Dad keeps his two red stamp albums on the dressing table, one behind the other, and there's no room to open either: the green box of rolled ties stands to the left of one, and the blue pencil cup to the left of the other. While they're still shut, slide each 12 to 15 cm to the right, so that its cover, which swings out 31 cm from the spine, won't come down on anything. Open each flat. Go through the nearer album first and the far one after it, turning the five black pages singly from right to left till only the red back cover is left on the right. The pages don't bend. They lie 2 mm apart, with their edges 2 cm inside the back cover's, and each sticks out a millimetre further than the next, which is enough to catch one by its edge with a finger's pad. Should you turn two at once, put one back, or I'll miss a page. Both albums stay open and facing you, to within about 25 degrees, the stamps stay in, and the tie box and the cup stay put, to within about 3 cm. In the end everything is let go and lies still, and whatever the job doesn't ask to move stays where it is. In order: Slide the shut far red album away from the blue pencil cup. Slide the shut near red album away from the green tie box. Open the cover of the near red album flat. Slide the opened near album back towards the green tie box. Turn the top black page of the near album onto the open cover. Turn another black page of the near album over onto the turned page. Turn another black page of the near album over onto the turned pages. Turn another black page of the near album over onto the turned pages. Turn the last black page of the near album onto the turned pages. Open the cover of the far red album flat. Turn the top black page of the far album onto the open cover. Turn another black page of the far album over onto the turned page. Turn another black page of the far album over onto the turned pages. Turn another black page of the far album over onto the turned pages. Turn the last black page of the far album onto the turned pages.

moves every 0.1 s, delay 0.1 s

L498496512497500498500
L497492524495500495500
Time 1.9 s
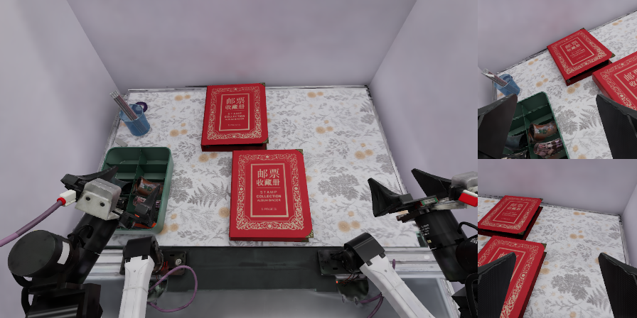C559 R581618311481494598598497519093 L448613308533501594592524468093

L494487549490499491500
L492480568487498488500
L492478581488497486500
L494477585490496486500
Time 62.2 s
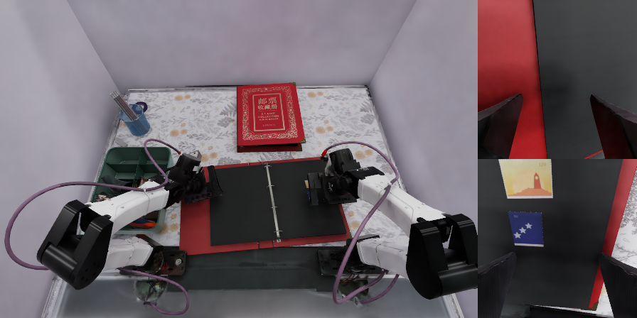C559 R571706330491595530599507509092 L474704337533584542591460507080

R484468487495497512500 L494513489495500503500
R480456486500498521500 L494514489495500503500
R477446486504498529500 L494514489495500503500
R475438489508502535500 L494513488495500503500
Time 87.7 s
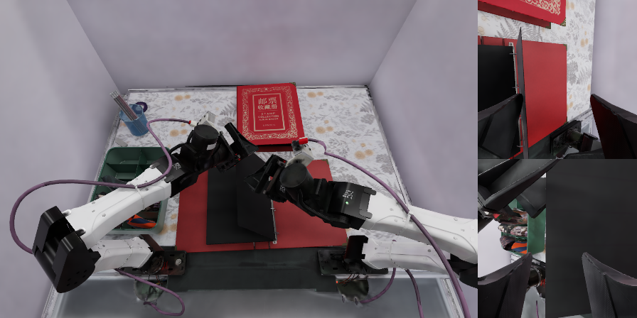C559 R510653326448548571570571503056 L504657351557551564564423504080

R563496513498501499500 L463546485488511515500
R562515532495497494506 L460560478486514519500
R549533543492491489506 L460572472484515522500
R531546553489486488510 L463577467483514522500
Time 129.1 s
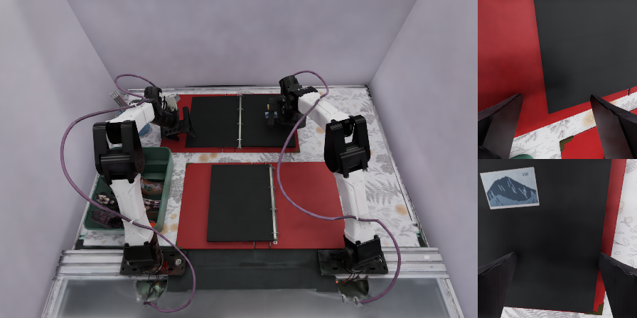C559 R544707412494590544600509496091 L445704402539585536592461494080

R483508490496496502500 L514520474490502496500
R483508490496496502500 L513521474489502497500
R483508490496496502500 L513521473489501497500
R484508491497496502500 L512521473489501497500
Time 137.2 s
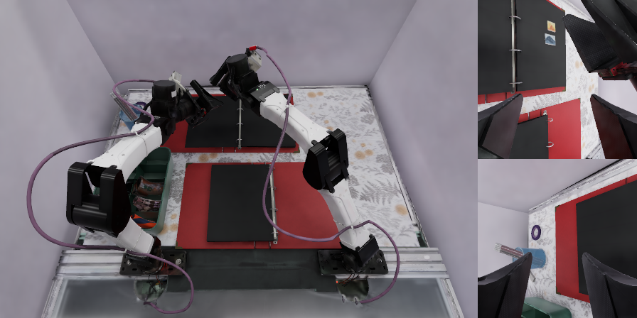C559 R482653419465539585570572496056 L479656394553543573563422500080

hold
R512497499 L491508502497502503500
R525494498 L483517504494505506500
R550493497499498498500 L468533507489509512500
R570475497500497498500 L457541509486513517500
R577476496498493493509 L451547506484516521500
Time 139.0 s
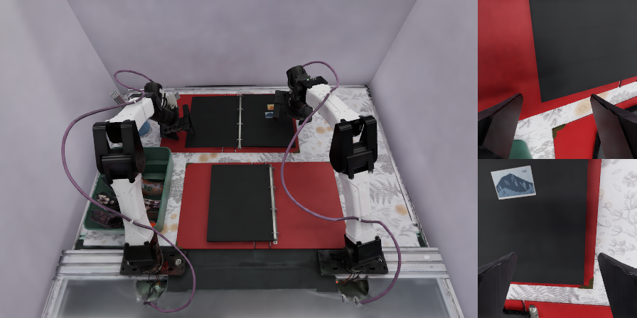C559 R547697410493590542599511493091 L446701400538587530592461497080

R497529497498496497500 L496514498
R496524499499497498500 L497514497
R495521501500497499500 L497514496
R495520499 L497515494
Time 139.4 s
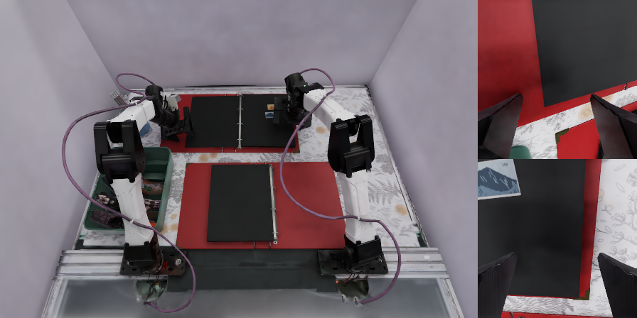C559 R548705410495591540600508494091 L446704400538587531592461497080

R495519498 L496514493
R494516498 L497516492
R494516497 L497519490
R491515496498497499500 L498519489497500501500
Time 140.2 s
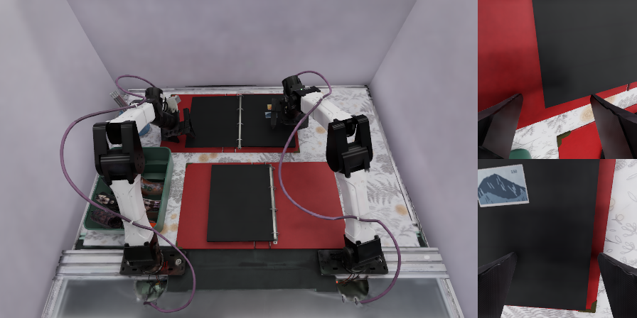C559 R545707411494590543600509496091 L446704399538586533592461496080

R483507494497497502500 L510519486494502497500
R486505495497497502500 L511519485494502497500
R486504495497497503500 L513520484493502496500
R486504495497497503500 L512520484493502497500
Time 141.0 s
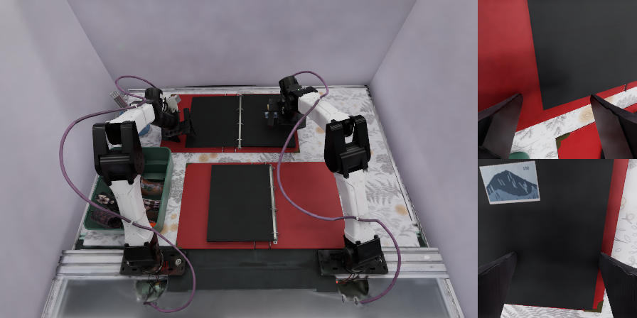C559 R543707411494590543600508497091 L447704400540585534591459494080

R487504495497497503500 L510520483492501498500
R487504495497498502500 L510520483492501498500
R488504495498498502500 L510520483492501498500
R488504495498498502500 L510520483492501498500
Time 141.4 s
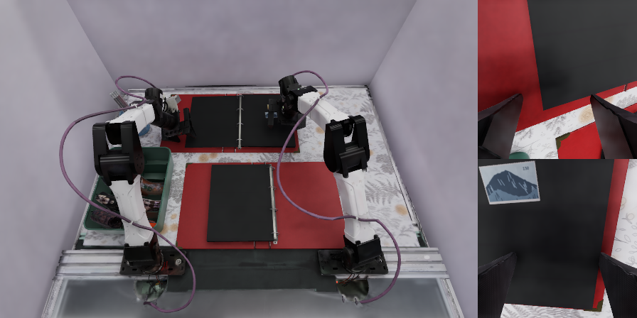C559 R543707411494590542600508497092 L447704400540585534591459494080

R488504496499498503500 L510520483492501498500
R489504496499498503500 L510520483492501498500
R489499494497498502500 L510520483492501498500
R490493492496498501500 L510520483492501498500
R488486494497498502500 L510520483492501498500
R487479497499498503500 L510520483492501498500
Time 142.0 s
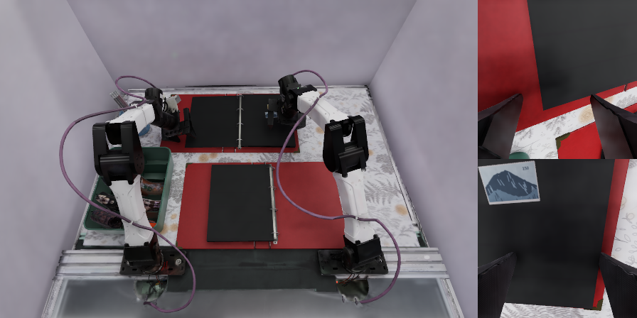C559 R543706411495591541600508497092 L447704400540585534591459494080

R484466501503498507500 L510520483492501498500
R481455506508499510500 L510520483492501498500
R478441508515501518500 L510520483492501498500
R475424511521502526500 L510520483492501498500
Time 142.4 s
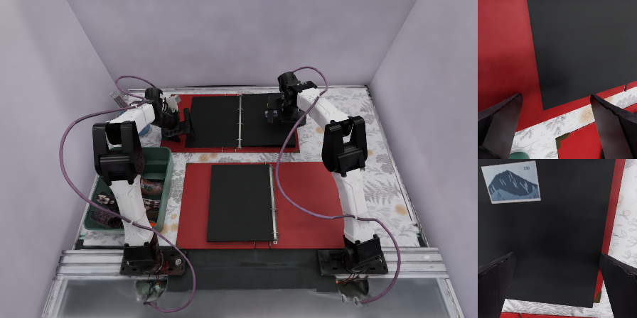C559 R543704411495591541600507496093 L447704400540585534591459494080

R474406512527505534500 L509520483492501498500
R473394514530507540500 L507520483492501499500
R470395513532510538500 L504520484492500500500
R469402512532512534500 L501520485492500501500
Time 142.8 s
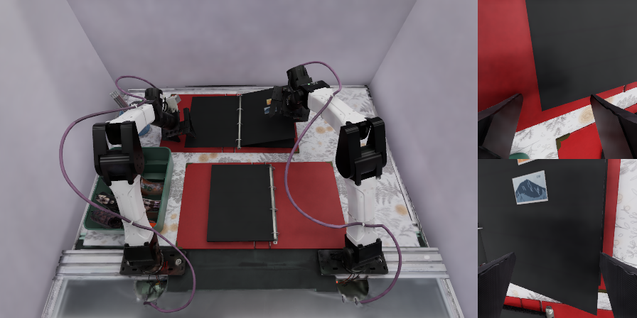C559 R540687411482580557596527492093 L447704400540585535591459494080

R460417511530512521482 L497520486492499502500
R454428510527512509482 L493519488493498503500
R456442509522509502477 L494509489493498502500
R465451509517506500489 L494498491493498500500
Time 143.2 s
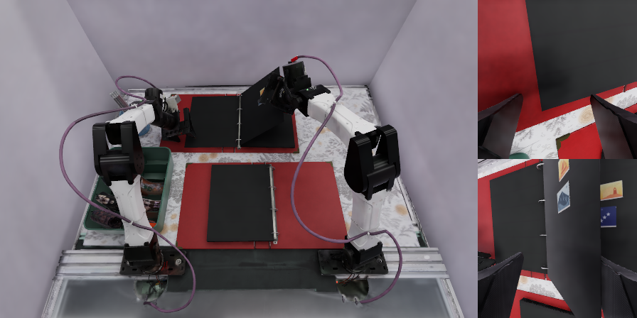C559 R523670411472562573588547494074 L447704400540585535591459494080

R490457516514507500492 L497481493493498496500
R508471517510507500500 L500464496493498493500
R520485517507508499500 L511447498499495488500
R522490515505508499500 L520434500505492484500
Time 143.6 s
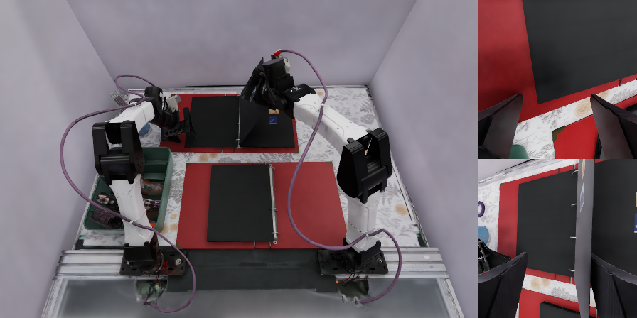C559 R512661410470555578588548500065 L447701399542585530590457496080

R521489515505507499500 L533427495511487480500
R520489514505507499500 L544415493517484478500
R518489513505506499500 L551406498524481476500
R513490510504504500500 L557402505528480475500
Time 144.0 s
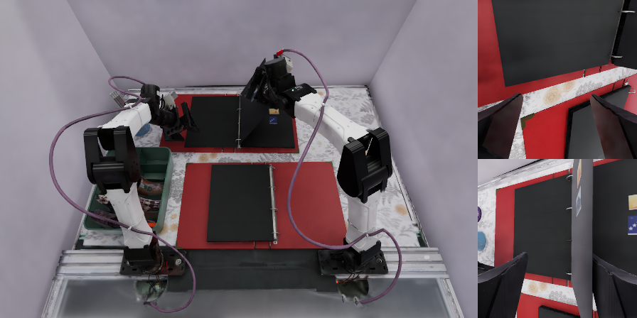C559 R515661412474554580588547497065 L455689394550578538583444505080

R506491505503502500500 L554408509527480475500
R500493501 L547415511525480476500
R497494499 L533428513521482480500
R497494498 L521438513518483484500
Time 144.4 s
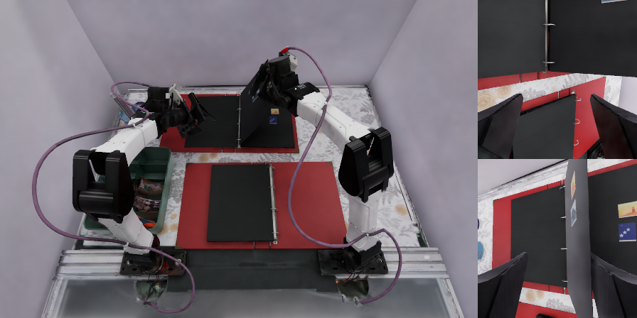C559 R518660414477553582588547495065 L472670391557557559569428503080

R497495498 L508451514515487489500
R498495498 L500462512512490493500
R499495499 L497468510510492496500
R499495499 L496472507508494497500
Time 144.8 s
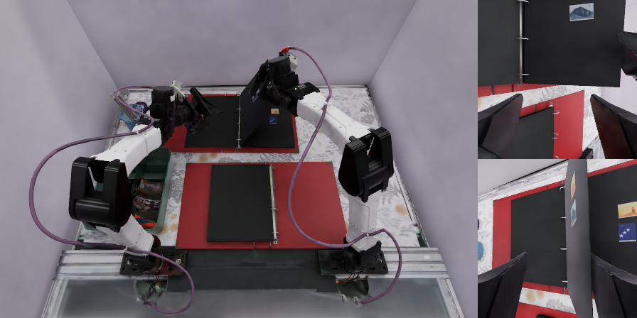C559 R518660414477553582588547495065 L477664393557547567562421504080

R499495499 L497473506508495498500
R499496499 L497474505508496498500
R500497499 L498476504507497499500
R500497499 L499482502505498499500
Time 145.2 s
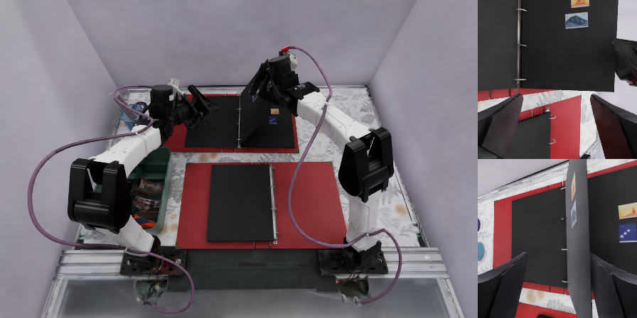C559 R518660414477552582588547495065 L476660394555544571560420503080

R500497499 L499492501
R500497499
R500498499 L500502501
R500499499 L500502501
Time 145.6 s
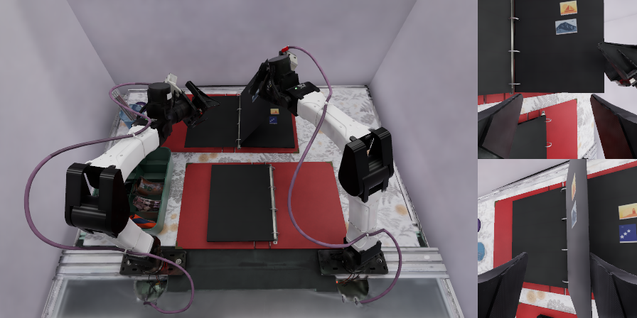C559 R518659414477552582588547495065 L476656394554541573559420501080

R500499498 L500502501
L500502501
L500502501
L500502501
R500502499 L500502501
R500503499 L500502501
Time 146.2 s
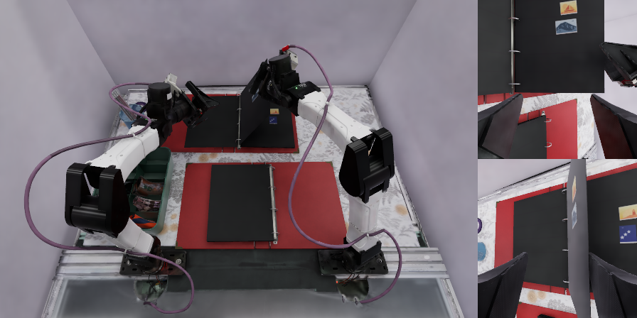C559 R518658414477551583588547496065 L476656394554541573559420501080

R499503499 L500502501
R499503499
R500503499
R500503500
R500503500
R500503500
R500503500
R500503500
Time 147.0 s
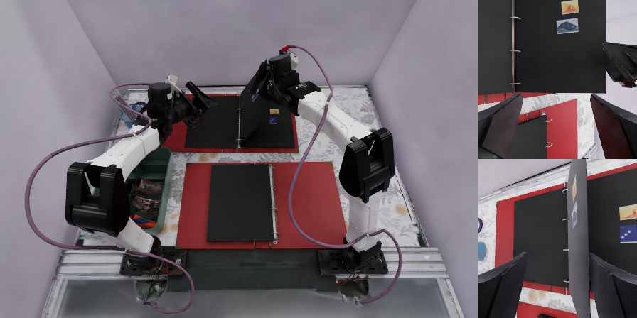C559 R518658414476551582588547496065 L476657394554541573560420501080

R500503500
R500503500
R500503500
R494501500500500502500 L499500500
R489498501500500504500 L497500500500501500500
R478495501500501509500 L497500500
R467491501501501514500 L497500500
R458491501501501518504
R453495502500501521500
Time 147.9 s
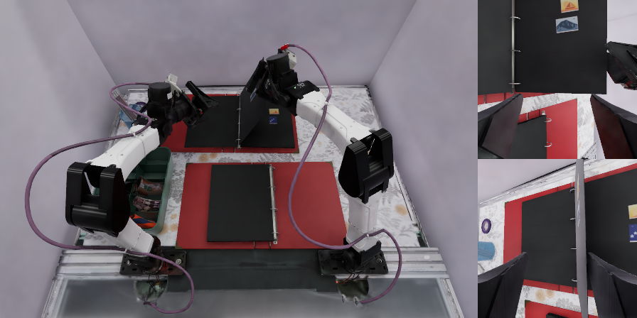C559 R513655413474549583585552496066 L476657394554542573560420501080

R451498506500501522500
R449499508500501522500
R447500509501502521500
R446499509501502519500
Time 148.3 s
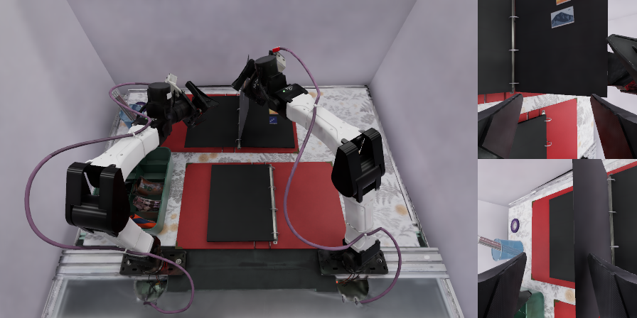C559 R500654413466544583575566496068 L476657394555542573559420501080

R449500509502503516500
R454501510502503514500
R471503509502504510500
R486504510501505506500
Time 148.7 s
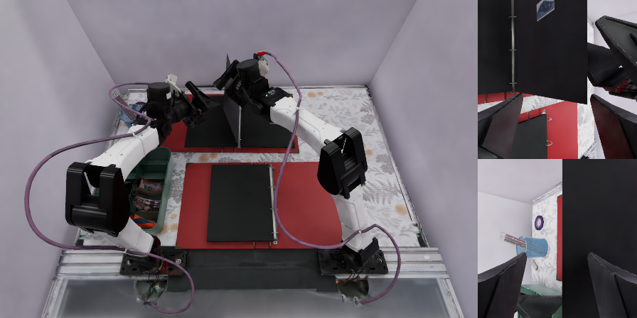C559 R485653413458538583565576498068 L476657394555541572560420501080

R496504510501505504500
R499502510501505503500
R499505509501504502500
R499507509501504502500
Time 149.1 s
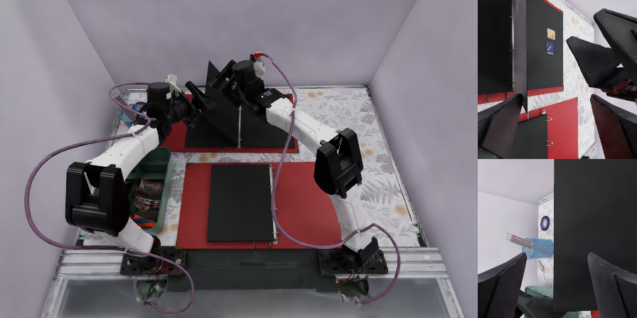C559 R483652413458536583563577498068 L476657394555542572560420501080

R499507507500503501500
R499505505
R500501503
R500497501
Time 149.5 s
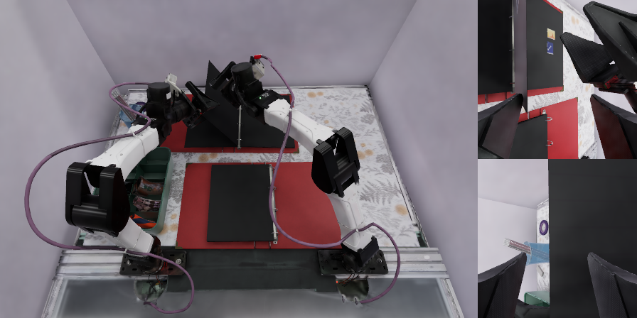C559 R482655415461536584562578496068 L476657394555542572560420501080

R500497500
hold
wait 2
R511497499 L494506501498503503500
R522495498 L488513501496506506500
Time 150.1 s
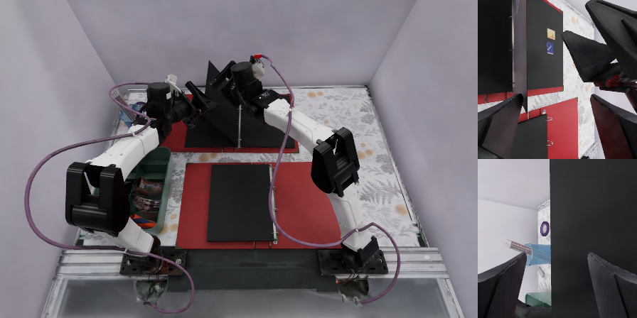C559 R482654416461536585562578496068 L476657394555542572560420501080

R544495496499499499500 L478526502491512512500
R565492494498498497500 L470538500487516516500
R575497493495495491506 L468551496483519519500
R573503492493491485506 L469561490480521520500
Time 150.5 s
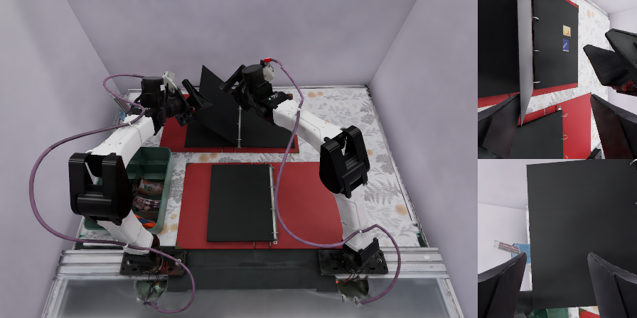C559 R495659416463541583564576490069 L468662398555552565568427501080

R562525486487487478508 L472570484478521521500
R554552478480484472505 L473573482477521520500
R551566474476483469507 L475568480480518518500
R551565475476483469505 L475562481483514516500
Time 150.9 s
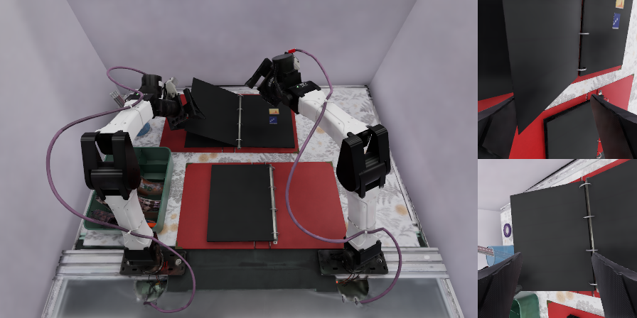C559 R516661417468553578576563488078 L459682400552572545581441500080

R554568479476483469507 L469547483488510516500
R557571478474484468505 L464533487492507516500
R558572477474484469507 L465523499496504515500
R558568475474485469505 L468520508498502514500
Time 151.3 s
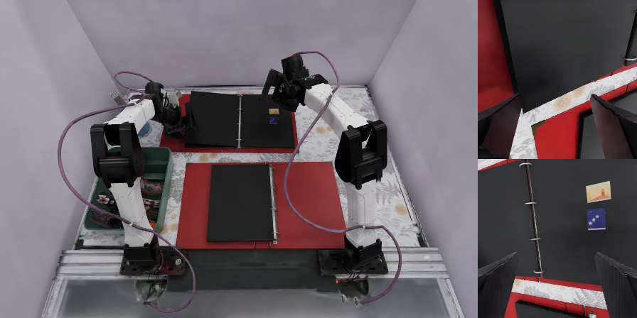C559 R531677416478574564592538488085 L451696398545583532588453498080

R550564475477487473506 L479520506497501510500
R542558477480489477500 L488521499496501507500
R526553480485492484500 L494518492495501504500
R513548484490494490500 L496515491496501503500
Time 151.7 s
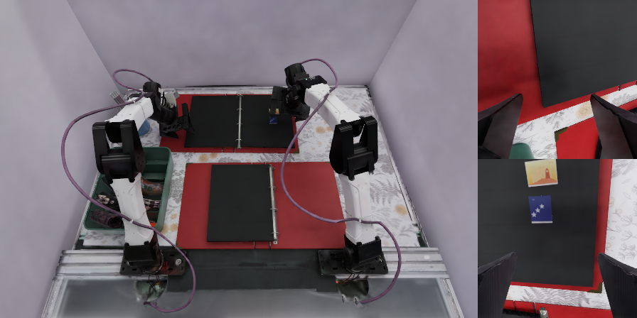C559 R544694412491588547599514492091 L445701402538587532592461496080

R505538487493496494500 L497514491497500502500
R501534488495497496500 L498516491497500502500
R500531490495498496500 L498518489496500501500
R501531489495498497500 L498519488496500501500
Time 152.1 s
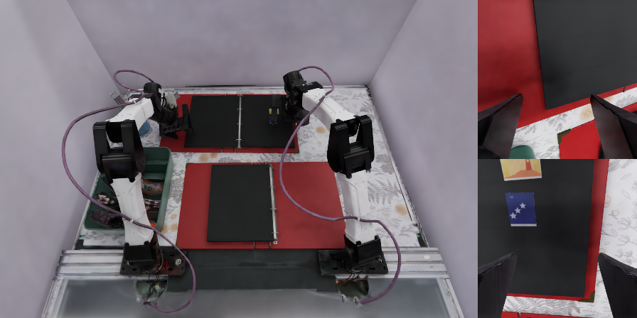C559 R546702412494590544599510494091 L445702402538587532592462495080

R500529488495498497500 L498520486496500501500
R500529487495498497500 L498521485496500501500
R499525487495498497500 L498520485496500501500
R498523487495498498500 L498519485496499501500
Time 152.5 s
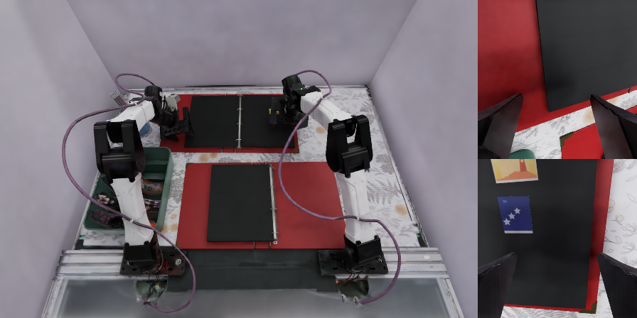C559 R545706412494589545599509494091 L445704401538587532592462495080

R495520486494498498500 L500519484496500500500
R493517486494498499500 L502519484495500500500
R489514486494497499500 L505519483494501499500
R486512487494497500500 L508519482494501498500
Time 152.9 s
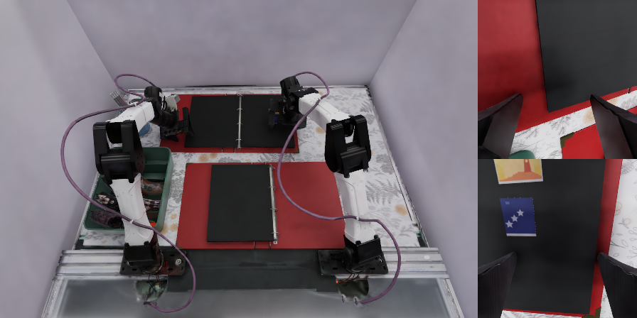C559 R544708412494589545599509495091 L445704401538586533592462495080

R486510487495497500500 L510519481494502497500
R488508487494498501500 L512519480493502496500
R487507487495497502500 L513520480493502496500
R485506487495497502500 L514520479492502495500
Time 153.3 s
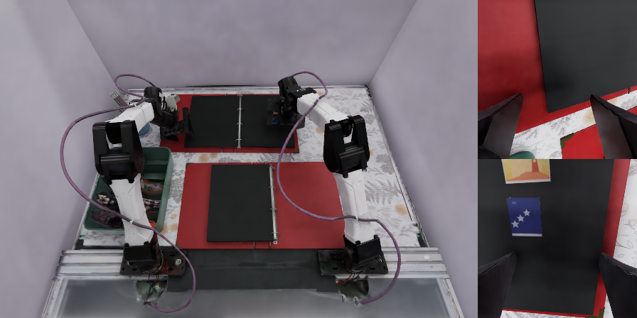C559 R543707412494589545600509496092 L445704401538586534592461494080

R485506487495497502500 L514520478492502496500
R486506487495497502500 L513520477491502496500
R486506487495497502500 L512521477491502497500
R486506487495497502500 L512521477491502497500
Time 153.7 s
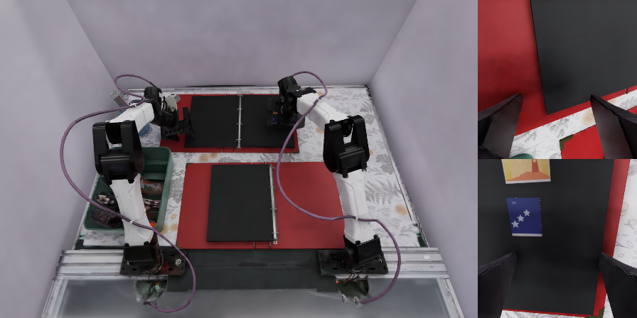C559 R543707413494589545600509496092 L445704401540585535591460493080

R486506487495497502500 L511521477490502497500
R486506487495497502500 L511521477490501497500
R487506487495497502500 L511521477490501497500
R487506487495498502500 L511521477490501497500
R488506488495498502500 L511520477490501497500
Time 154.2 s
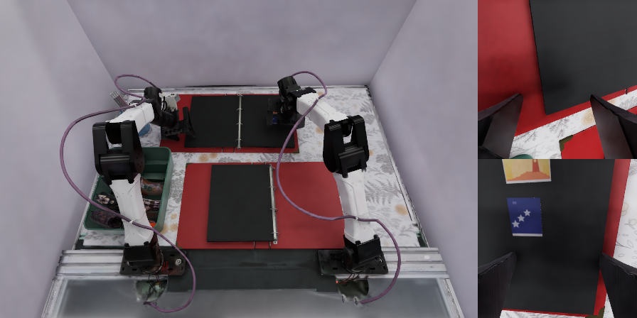C559 R543707412494589545600508496093 L446704401540585535591460493080

R488506488495498502500 L511520477490501498500
R489506488495498502500 L511520477490501498500
R489506488496498502500 L511520477490501498500
R489506488496498502500 L510520477490501498500
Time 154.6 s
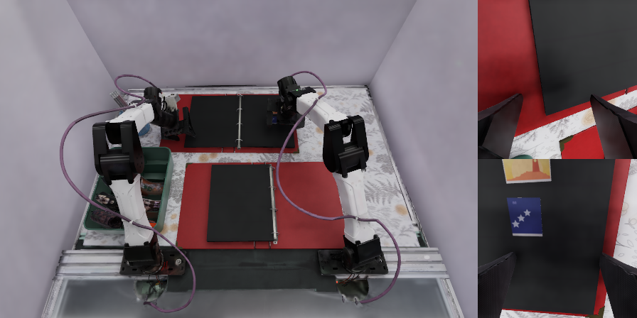C559 R542707412495589545600508496093 L446704401540584536591460493080

R489501487494498502500 L511520477490501497500
R490497486492498501500 L511520477490501498500
R489489490493498502500 L511520477489501498500
R489484495496498503500 L510520477489501498500
R486473501501498507500 L510520477489501498500
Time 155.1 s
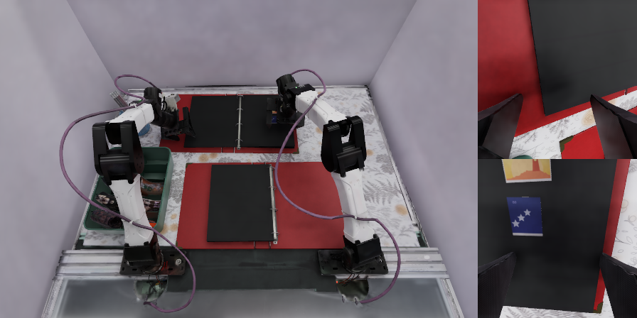C559 R542706412496591542600507496093 L446704401540584536591460492080

R483464507506499510500 L510520477489501498500
R480449510513500518500 L510520477489501498500
R477432513520502526500 L510520477489501498500
R476414514526505534500 L509520477489501498500
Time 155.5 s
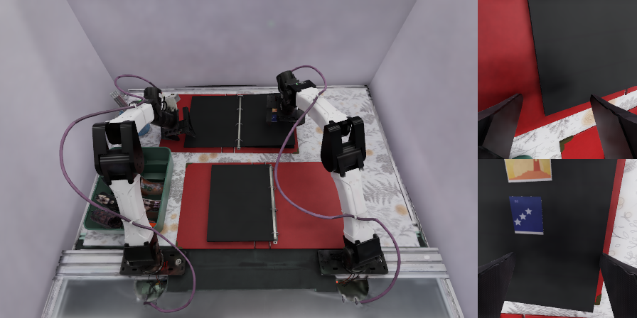C559 R542702412495590543600508495093 L446704401540584536591460492080

R475400515530507539500 L508520478489501499500
R472398514532510538500 L505520479490500499500
R471405513532512534500 L502520480490500500500
R463421511529513522482 L498520481490499502500
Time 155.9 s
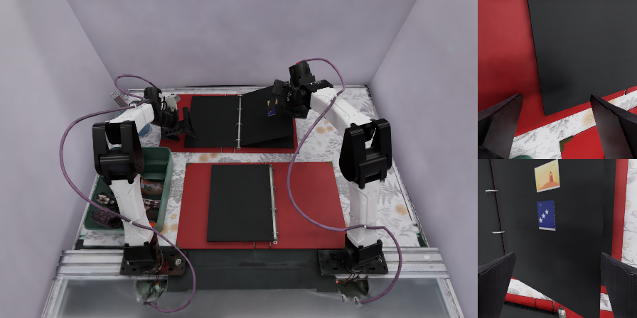C559 R537681412478575563593535491093 L446704401540584536591460492080

R459433510526514509482 L494520482490498503500
R462447510521510502477 L494509484490498501500
R471457510517508498489 L495499486490498499500
R496462516514508499492 L498481488491498496500
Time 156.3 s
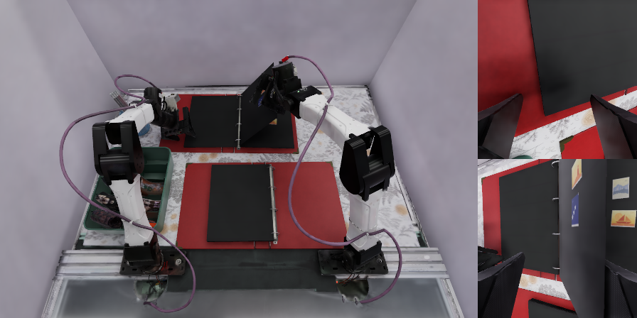C559 R516668410470560574588547497069 L446704401540585535591460493080

R513474519511509499500 L502464492492498492500
R525488520507510498500 L512448495498495487500
R526491519506510498500 L522437496504492484500
R525491518506509498500 L537432489509488480500
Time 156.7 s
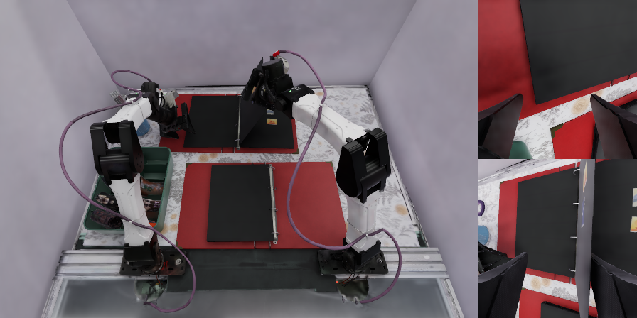C559 R511662410470555578588548500066 L447698400544584532589455496080

R525491518506509499500 L547421488515484477500
R522491516505507499500 L555412493521482475500
R516493512504505499500 L560409500525481474500
R508495505502502499500 L556416504525481475500
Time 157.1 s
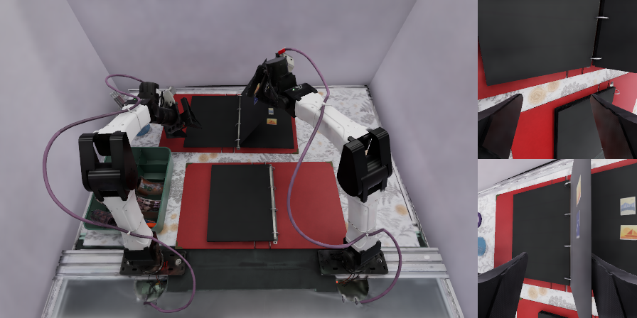C559 R516661414475553581588547496066 L458682394552572545580440503080

R500497500 L549423505523481476500
R497498498 L535436507519483480500
R497498498 L523445509516484484500
R497498498 L510459510512487489500
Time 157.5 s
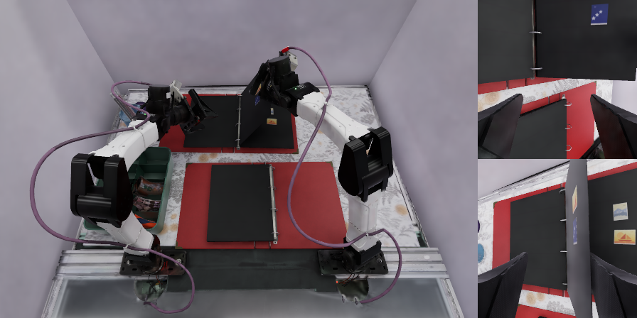C559 R518660415478552582588547494066 L474666392558552563566425501080

R498498498 L502470509508490493500
R498498499 L498478506506493496500
R499498499 L497482503505495497500
R499498499 L497483502505496498500
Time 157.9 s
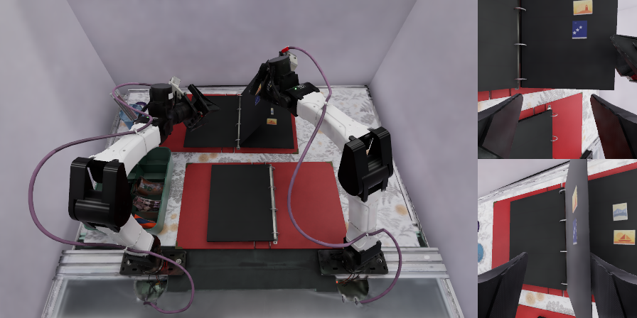C559 R518660415478552582588547495066 L476661394557546569561421502080

R499498499 L498483501505496498500
R499498499 L498485501505497499500
R499498499 L499488500504498499500
R499498499 L500494500
